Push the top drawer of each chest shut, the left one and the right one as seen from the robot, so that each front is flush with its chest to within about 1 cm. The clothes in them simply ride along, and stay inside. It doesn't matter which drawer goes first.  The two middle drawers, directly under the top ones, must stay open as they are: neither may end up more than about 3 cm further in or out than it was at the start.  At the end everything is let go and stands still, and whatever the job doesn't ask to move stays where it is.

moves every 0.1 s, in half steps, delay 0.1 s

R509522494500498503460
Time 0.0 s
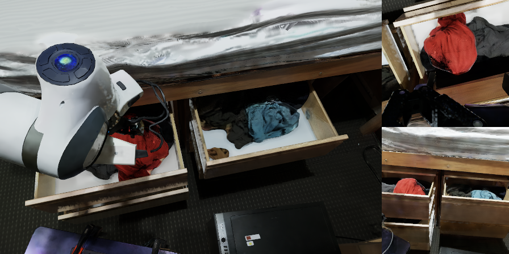C563 R449649315488598514401488500087e433554191

R519546492500494507460
R531572486500492510460
R535588484502490514460
R535596486504488515460
R532598487505488514460
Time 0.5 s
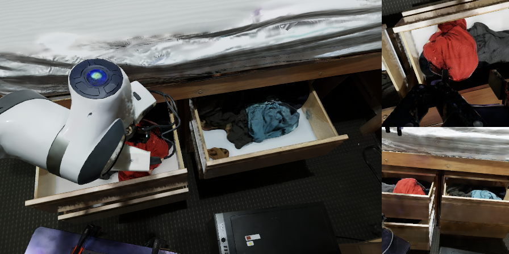C563 R454658313484598512401484497052e435553195

R531596488505488514460
R530594487505488514461
R531594488505488514470
R534594488506488512479
R536594489504488511488
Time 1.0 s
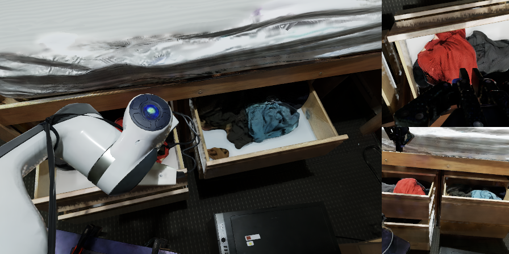C563 R461675309474596510404475491007e439552205

R536596489507490508500
R537598490508492503500
R539598492509494502500
R538598489510496497500
R540598490510498493500
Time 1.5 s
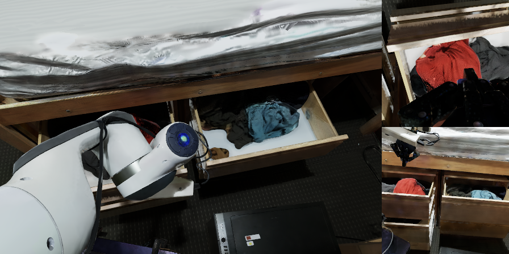C563 R467691306467594511406469485000e441553220

R541598488513500490500
R539600484513500490500
R539600482511500488500
R540600480510500487500
R541600486511500486500
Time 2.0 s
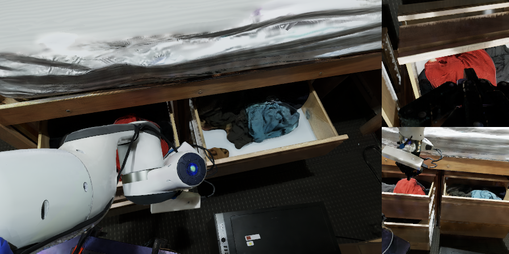C563 R472709304469593519405472484000e442557237

R542600491511500486500
R543602492510500487500
R539604494510500487500
R537606498511500488500
R531606498511500488500
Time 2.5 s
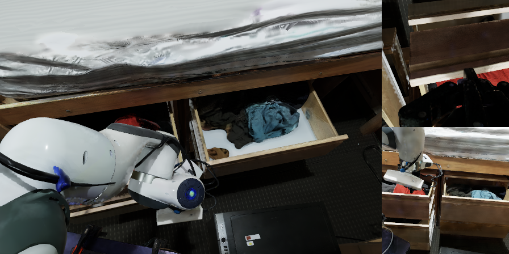C563 R477726301474593526404478484000e443566254

R524606505510500490500
R518606513509500492500
R509596532508500493500
R502588547506500495500
R498566556507498498500
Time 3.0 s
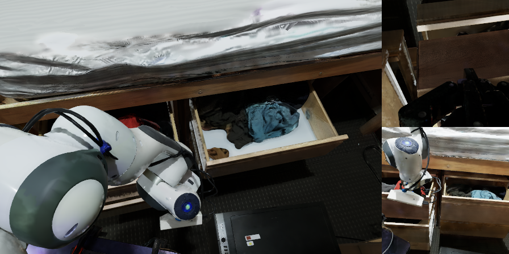C563 R479744302480593530403484485000e446579269

R497546558507498498500
R497524558508500499500
R498510556508500499500
R494502565513500500500
R488498579516502502500
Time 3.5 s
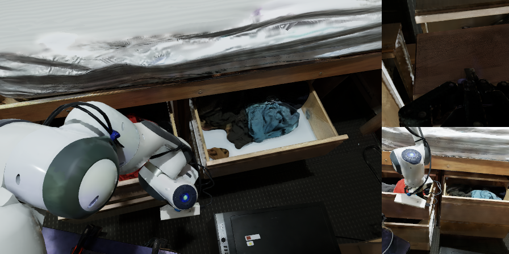C563 R477752311480593532403484484000e446587275

R483496602520502503500
R480494617525502504500
R478494626526502505500
R477494628529502504500
R479494624528502503500
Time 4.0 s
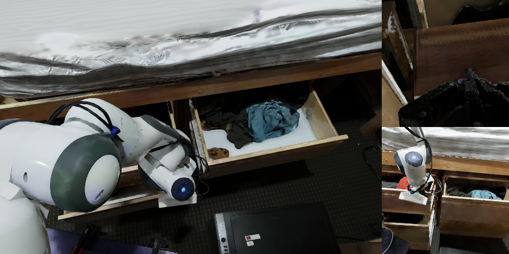C563 R474752325478589541403484484000e446590277

R480496617528502503500
R480498613525500504500
R481500608523500502500
R482502607523500502500
R481502606523502502500
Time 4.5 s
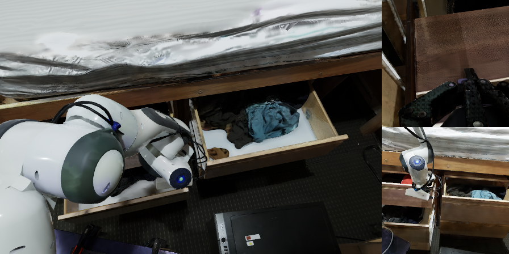C563 R470751346476581553403482483000e446595280

R480502607525502504500
R480502607523502502500
R481500608524502501500
R481500608524502501500
R482502607524502501500
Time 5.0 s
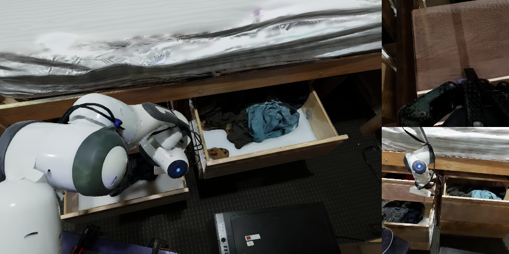C563 R466751364474573564403482482000e445602284

R482502607525500504500
R481504606523500502500
R484504605523502502500
R484506601522502501500
R484506591520502500500
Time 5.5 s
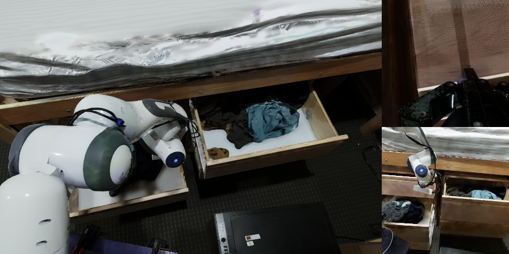C563 R462750383473563573404481481000e444610287

R489508572516502499500
R491508558513502500500
R493506550510500500500
R497504538508500499500
R498502533
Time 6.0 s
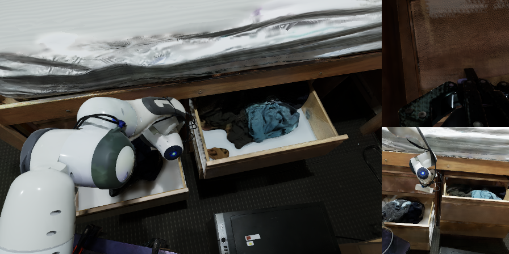C563 R459750395472557578404481479000e444618289

R497502528
R496502525
R496502525
R496504519
R496504522
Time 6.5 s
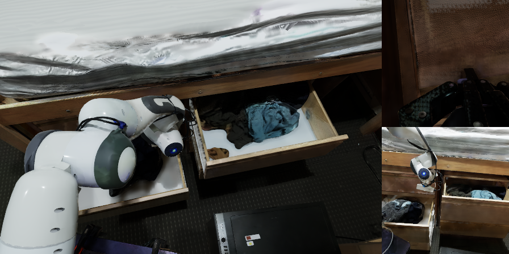C563 R459751399472555579404483478000e444621289

R495500526
R494498528
R493496530
R493494530
R491494528
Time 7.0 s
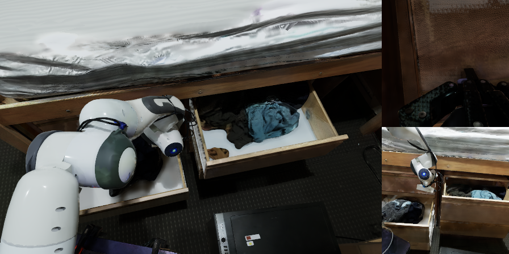C563 R459752399472555579404482479000e444622289

R491492528
R491492528
R491492528
R491492528
R491492528
R500490500
R509490472
R512488464
R521488436498504499500
R528482413494504498500
R532474397491502496500
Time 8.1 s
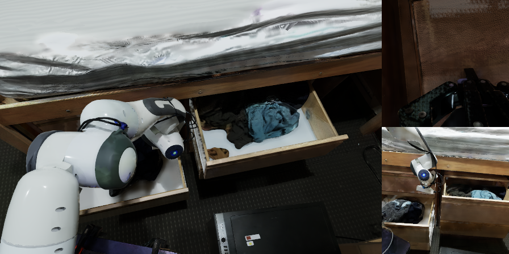C563 R461754395473557578404482480000e444621289

R531466388489502494500
R529462384489500494500
R523462382488500493500
R520464380488498493500
R518466379486498495500
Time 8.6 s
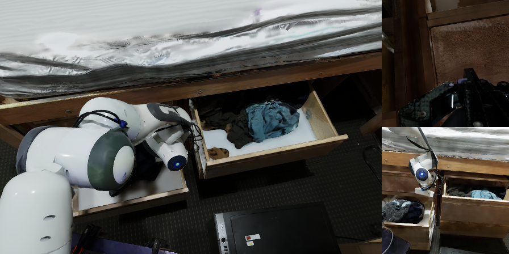C563 R468754379477564574403484484000e445612287

R518466379485496494500
R520466377485496494500
R521466378485498494500
R521466378483498492500e494426468
R522468381483498492500e493430470
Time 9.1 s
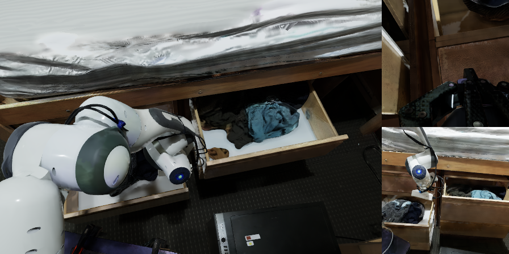C563 R473753361480571567402485486000e446603284

R522468381483498492500
R518468383482498491500
R516468382482496491500
R516468382482496491500
R516468385482496491500
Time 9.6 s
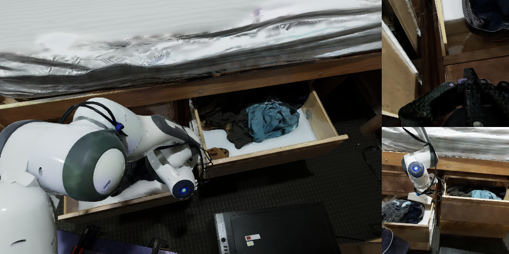C563 R479752342483578560401487489000e446597281

R521468386483498490500
R524468388483498490500
R526470389482498491500
R534470395483496492500e492456474
R540470400483498492500e495462476
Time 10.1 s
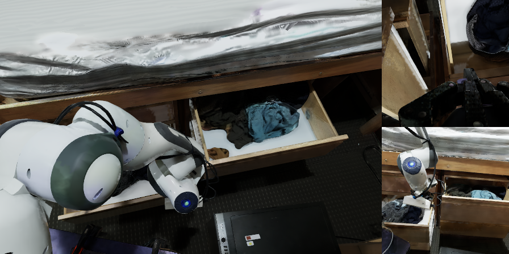C563 R485751324487585551401490490000e447592278

R552474411485498494500
R557476420486500495500
R567480438490500497500
R577484450493502500500
R587490468
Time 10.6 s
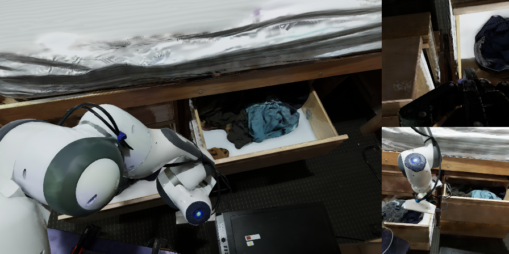C563 R497750310490590543401494490000e449591277

R595496484
R598502506
R597510518
R595516526
R586518539
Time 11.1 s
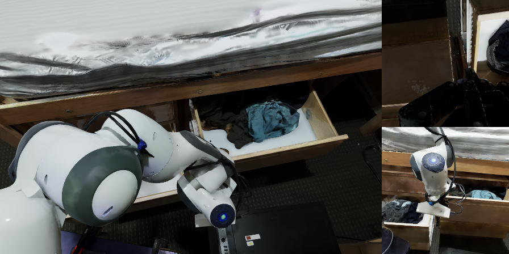C563 R514749309491590543401495491000e456593276

R580518550
R560516557
R542514561500500503500
R521510556
R507508550502500504500
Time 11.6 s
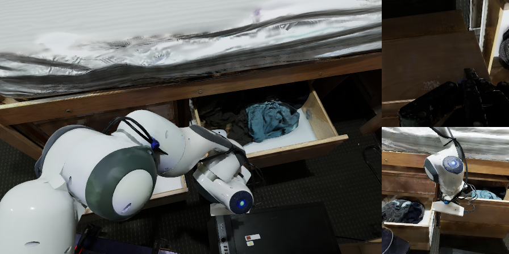C563 R526751319491590543401495491000e460600279

R496506552505500504500
R487504558506502505500
R482502574511504506500
R477500598518506506500
R472498617522506507500
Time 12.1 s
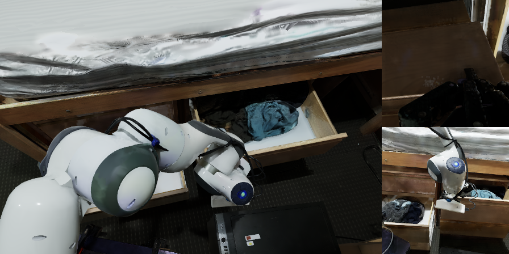C563 R526752327491589545401494491000e460604280

R471498626525506506500
R470498630525506506500
R472496627527506508500
R473496622527508508500
R476496619525508506500
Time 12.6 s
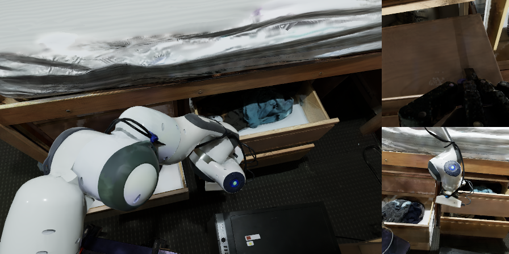C563 R522752346490582556401493493000e459608282

R479496614526506505500
R482496614526506505500e516536505
R483496612526506505500
R486496612526506502500
R488496613526506502500
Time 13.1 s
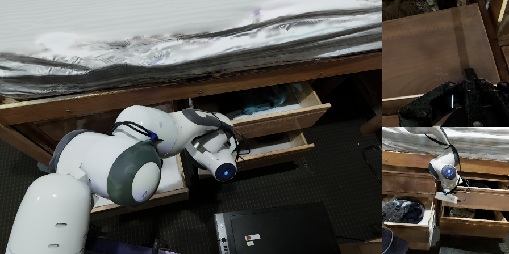C563 R516752365489574567401490496000e459614284

R489496612526506502500
R490498610524506501500
R490498610526506499500
R491498608526508499500
R493500610526508499500
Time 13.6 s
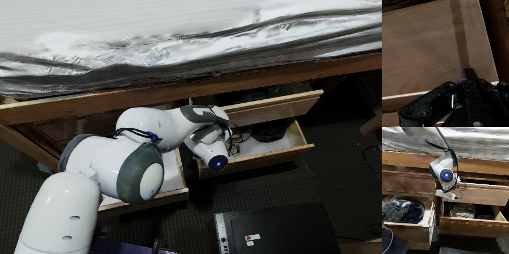C563 R512751383489563577401487497000e459622285

R501500578518506499500
R503502572514506498500
R508502563512508497500
R508502559510508497500
R508504553508508499500
